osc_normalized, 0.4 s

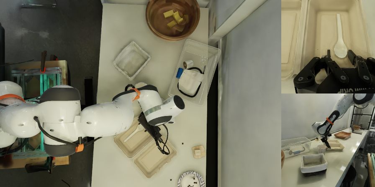R 541 -112 23, -46 -35 -82, -61 79 0, 51. Camera 528 -14 1133, 1 8 -100, 100 -6 0

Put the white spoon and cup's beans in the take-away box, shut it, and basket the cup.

[-0.003, 0.003, 0.269, 0.003, 0.000, -0.013, -0.13]
